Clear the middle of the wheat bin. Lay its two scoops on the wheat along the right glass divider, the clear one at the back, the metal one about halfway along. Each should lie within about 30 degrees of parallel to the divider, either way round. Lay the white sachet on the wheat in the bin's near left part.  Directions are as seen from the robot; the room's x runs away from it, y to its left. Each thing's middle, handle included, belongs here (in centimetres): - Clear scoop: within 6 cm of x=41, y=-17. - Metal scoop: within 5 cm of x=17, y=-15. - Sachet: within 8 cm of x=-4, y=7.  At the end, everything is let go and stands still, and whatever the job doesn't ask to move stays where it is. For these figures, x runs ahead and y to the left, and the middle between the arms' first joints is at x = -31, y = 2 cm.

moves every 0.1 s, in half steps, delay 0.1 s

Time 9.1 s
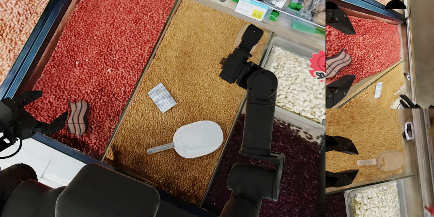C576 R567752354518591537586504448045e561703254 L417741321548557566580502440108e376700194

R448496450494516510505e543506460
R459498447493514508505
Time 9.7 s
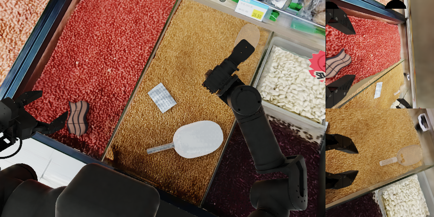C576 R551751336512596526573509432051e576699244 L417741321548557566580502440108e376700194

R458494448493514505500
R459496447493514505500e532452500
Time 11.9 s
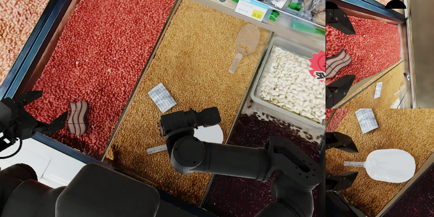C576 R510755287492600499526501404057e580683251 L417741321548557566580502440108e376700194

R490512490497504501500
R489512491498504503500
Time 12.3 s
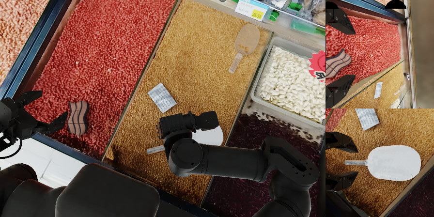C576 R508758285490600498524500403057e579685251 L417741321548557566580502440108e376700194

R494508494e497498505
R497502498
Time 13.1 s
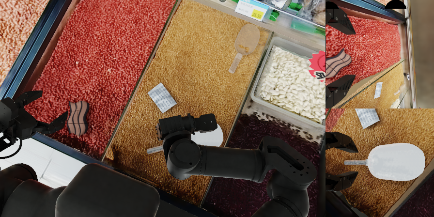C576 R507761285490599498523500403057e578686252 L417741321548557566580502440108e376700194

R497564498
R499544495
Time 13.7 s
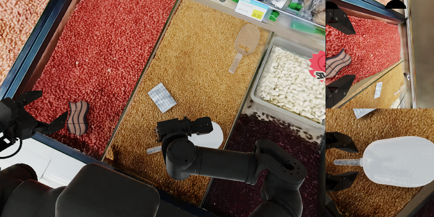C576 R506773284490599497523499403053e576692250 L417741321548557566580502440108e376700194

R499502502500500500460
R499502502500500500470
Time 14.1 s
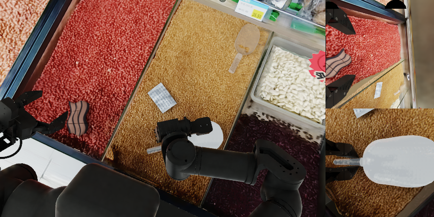C576 R506773284490599496523499403024e576692250 L417741321548557566580502440108e376700194

R500500500500500500477
R500488500
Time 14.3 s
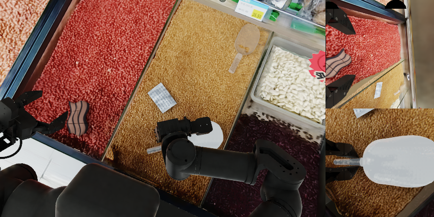C576 R506773284490599496523499403024e576692250 L417741321548557566580502440108e376700194

R500474500
R504450505
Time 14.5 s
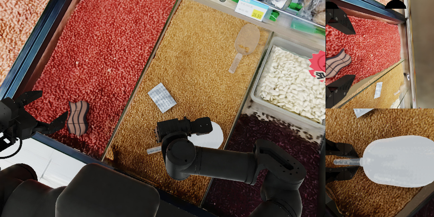C576 R506772284490599496523498403024e576691251 L417741321548557566580502440108e376700194

R507436508
R506456510
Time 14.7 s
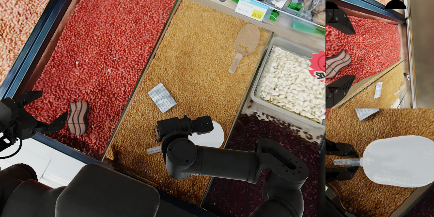C576 R506767284490599495523498403024e577689251 L417741321548557566580502440108e376700194

R503482506
R503496499
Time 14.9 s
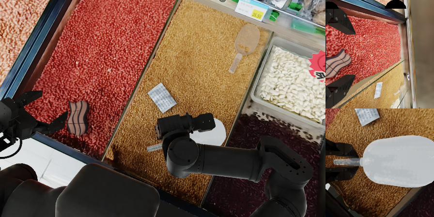C576 R507764285490599496523499403024e577687252 L417741321548557566580502440108e376700194

R503496499
R503496499
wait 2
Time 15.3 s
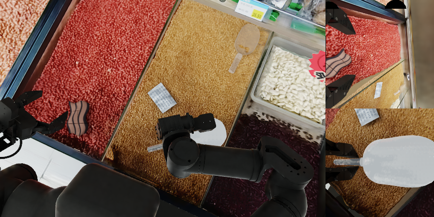C576 R507763285490599496523499403024e578687252 L417741321548557566580502440108e376700194

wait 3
R522492510498486499490
R544486520495470497490
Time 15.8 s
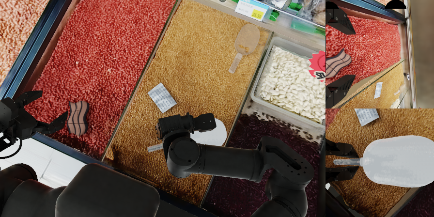C576 R507763285490599495526498403024e579686251 L417741321548557566580502440108e376700194

R563488534496466495490
R565494535495464493490
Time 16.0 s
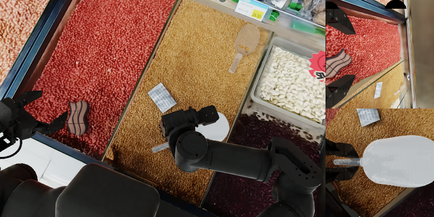C576 R512762287492599492537496407024e582683250 L417741321548557566580502440108e376700194

R566500533495466493490
R564504532494466494490
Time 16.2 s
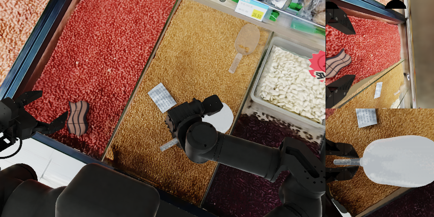C576 R518761290495599489550493413024e584679248 L417741321548557566580502440108e376700194

R566508529494466494490
R565510531494464494490
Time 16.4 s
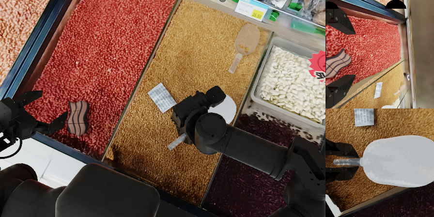C576 R524762293498599487561491421024e585677248 L417741321548557566580502440108e376700194

R566514529492464493490
R564516530492466493490
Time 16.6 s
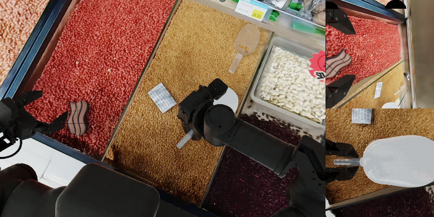C576 R531763295502599485571488430024e586675248 L417741321548557566580502440108e376700194

R554520526494468494490
R544520523496472495490
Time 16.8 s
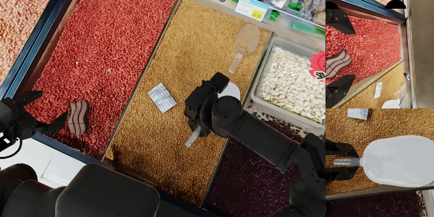C576 R537764298506598483579485440024e585674249 L417741321548557566580502440108e376700194

R536518518495478497490
R519512511497488498490
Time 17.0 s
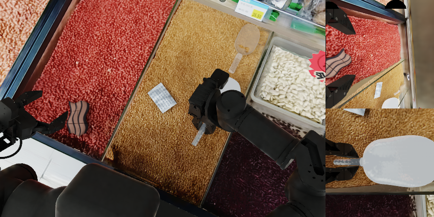C576 R541766300509598481584483448024e584674251 L417741321548557566580502440108e376700194

R512514507499494497490
R509518505499494497490
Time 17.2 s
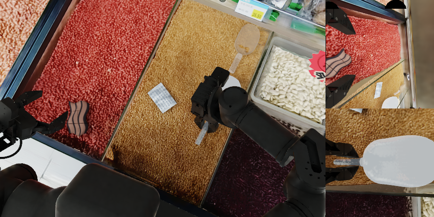C576 R543767301510598481585482451024e583674252 L417741321548557566580502440108e376700194

R510520503498494499490
R508518502498494499490
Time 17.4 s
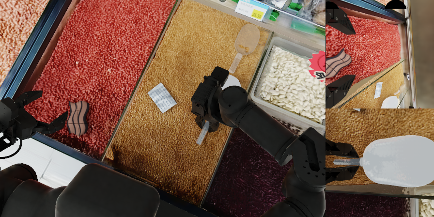C576 R544768302511598481586481453024e583674252 L417741321548557566580502440108e376700194

R508518502e494492510
R506516501500494500490e494492510
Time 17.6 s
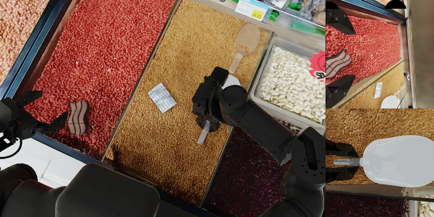C576 R544770302511598481587481454024e582674253 L417741321548557566580502440108e376700194

R511512502498494499490
R508510502
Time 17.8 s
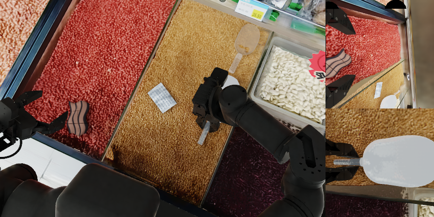C576 R545771302511598481588481455024e582673254 L417741321548557566580502440108e376700194

R502506501500498500526
R498504499500498500526
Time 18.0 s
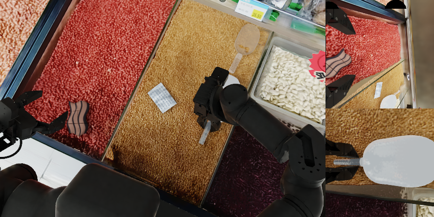C576 R546772303512597481588481456025e581673254 L417741321548557566580502440108e376700194

R499504497498498499523
R499504497498498499510
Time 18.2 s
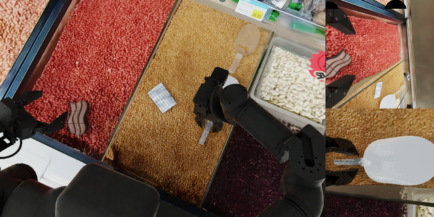C576 R546772303512597481588481456043e581673254 L417741321548557566580502440108e376700194

hold
hold
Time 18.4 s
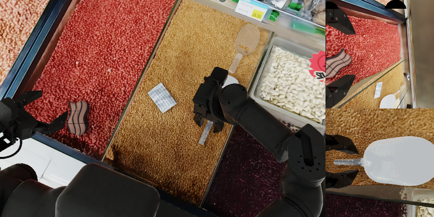C576 R546772303512597481588481457049e581673254 L417741321548557566580502440108e376700194

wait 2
R497472505
R493444508
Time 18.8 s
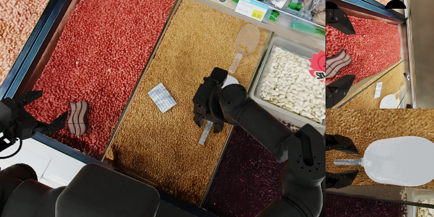C576 R546772302512597480588480457049e581673254 L417741321548557566580502440108e376700194

R482432520505484503508
R476436526510470506508
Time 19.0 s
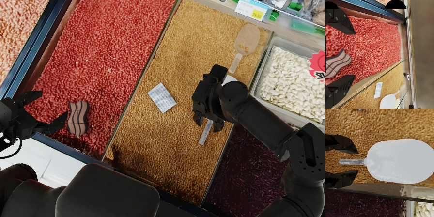C576 R545768302513597480588480457049e581672254 L417741321548557566580502440108e376700194

R464446530511462509514
R455454534511462509510
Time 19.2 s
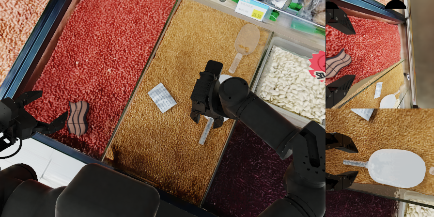C576 R541761305512598485594484470056e581668255 L417741321548557566580502440108e376700194

R449464537509464508515
R445470540509464508511
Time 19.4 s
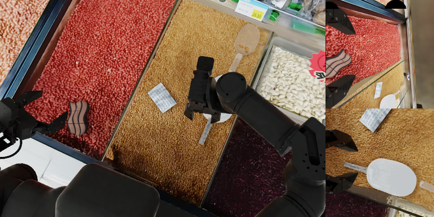C576 R537757308511599490598487483064e579666257 L417741321548557566580502440108e376700194

R444478542509462508515e466478531
R442482541511462509510e464482530
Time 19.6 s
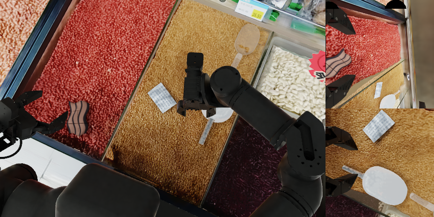C576 R531754312509599494599491496072e576665260 L417741321548557566580502440108e376700194

R446486538510464506515
R441490538509464508511
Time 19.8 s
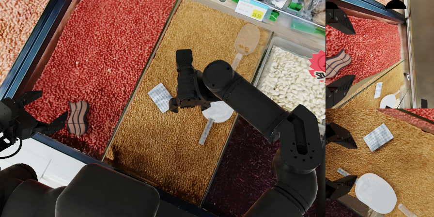C576 R525753316507600499599494509080e573663263 L417741321548557566580502440108e376700194

R439494539509462508512
R440498537509464508507
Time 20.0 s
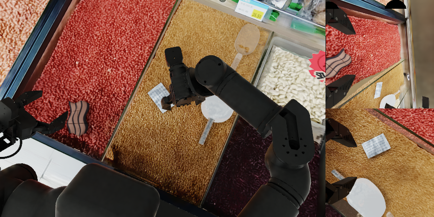C576 R519753319504600503597496523088e569663266 L417741321548557566580502440108e376700194

R462500522504480505500
R468502519504482505500
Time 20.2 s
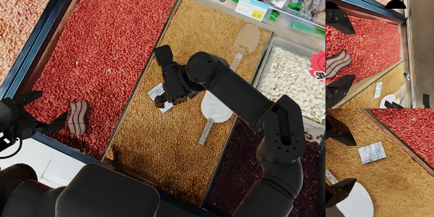C576 R514753322501600506594497533092e565663268 L417741321548557566580502440108e376700194

R466506522506478506500
R460506521505478507500
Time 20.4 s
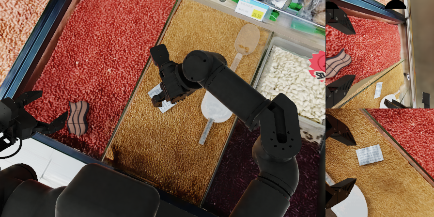C576 R512753325499600507592498540093e563664270 L417741321548557566580502440108e376700194

R474502513502488504500
R483506509502490504500
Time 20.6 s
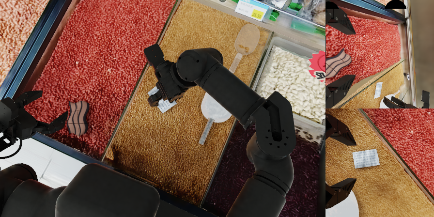C576 R508754326497600509589499546093e561665271 L417741321548557566580502440108e376700194

R485510510502488504500
R486512508503490502500
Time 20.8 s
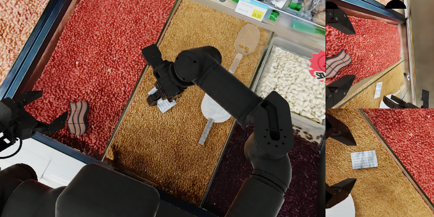C576 R507755327495599509587499550093e560666271 L417741321548557566580502440108e376700194

R484508507503492502500
R485508505501490503500
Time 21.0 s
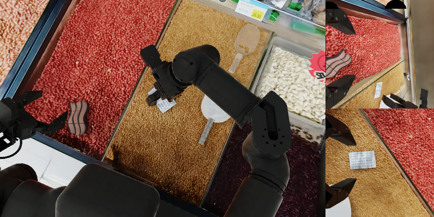C576 R506756328495599510585499552093e559666271 L417741321548557566580502440108e376700194

R485506505501490503500
R487506506503492502500
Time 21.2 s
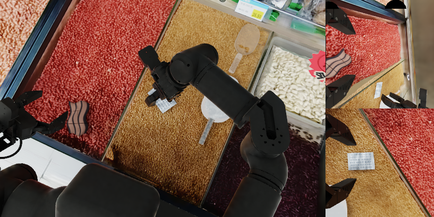C576 R504757329493599510583500556093e558667272 L417741321548557566580502440108e376700194

R491506504503494502500
R493502500
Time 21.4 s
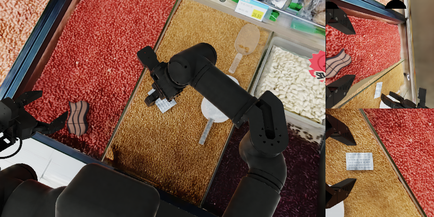C576 R504758329493599511582499558093e558667272 L417741321548557566580502440108e376700194

R496500502e499490502
Re499490502
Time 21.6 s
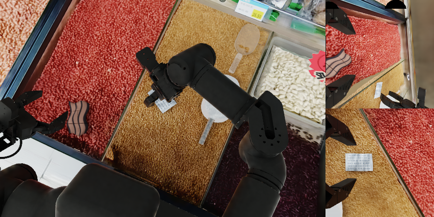C576 R503758329492599511581500559093e558667272 L417741321548557566580502440108e376700194

R502496501
R499496502
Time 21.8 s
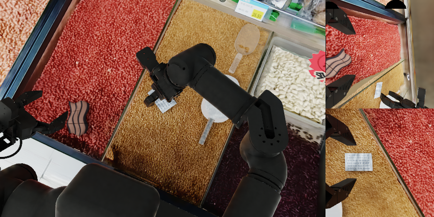C576 R503759329492599512581500558093e558667272 L417741321548557566580502440108e376700194

hold
hold
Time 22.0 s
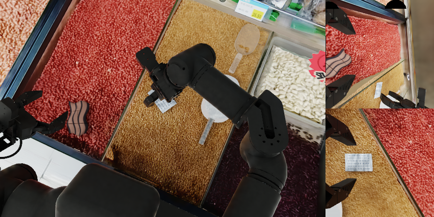C576 R503758329492599512581500559093e558667272 L417741321548557566580502440108e376700194

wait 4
R501522503
R499542506497500501500
R496562500
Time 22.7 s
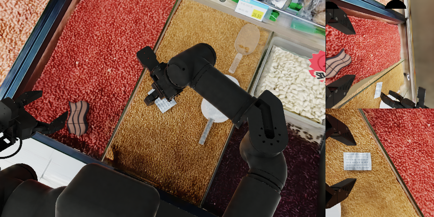C576 R503760331492599512581500558093e557667272 L417741321548557566580502440108e376700194

R494566499
R497546494
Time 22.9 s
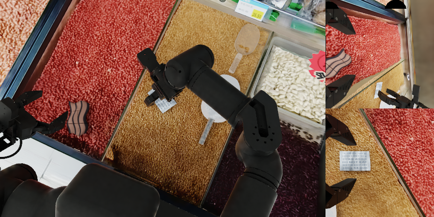C576 R503766331491599511581500558093e555670272 L417741321548557566580502440108e376700194

R497528494
R496520500
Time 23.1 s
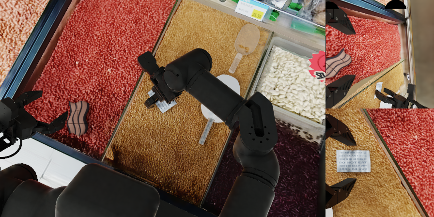C576 R503770331492599511581500558093e555672272 L417741321548557566580502440108e376700194

R498516496500500500460
R498508496500500500460
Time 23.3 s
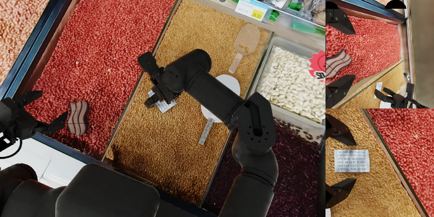C576 R503772331492599511581500558090e554673272 L417741321548557566580502440108e376700194

R499502497500500500460
R499502497499500502460
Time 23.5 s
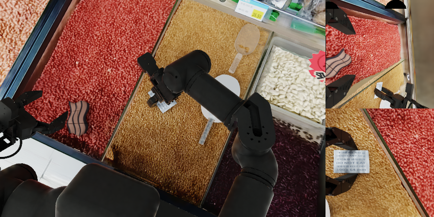C576 R502772331491599511581501558065e554673272 L417741321548557566580502440108e376700194

R504504498498500499460
R504504498499500497460
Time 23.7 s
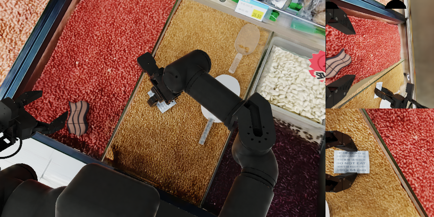C576 R502772331491599511581501558060e554673272 L417741321548557566580502440108e376700194

R504504498501500498460
R504504498500500500460
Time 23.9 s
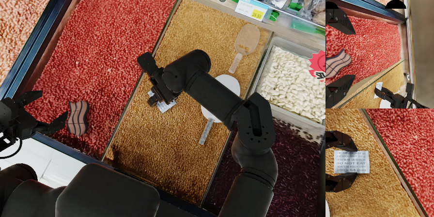C576 R502772331491599511581501558060e554673272 L417741321548557566580502440108e376700194

R504492498
R504478498
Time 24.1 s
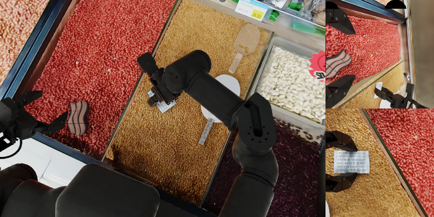C576 R502772331491599511581501558060e555673272 L417741321548557566580502440108e376700194

R500452496
R490432497
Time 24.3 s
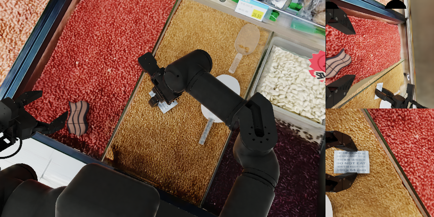C576 R503770330492599510581501558060e555672272 L417741321548557566580502440108e376700194

R490452501
R495480501
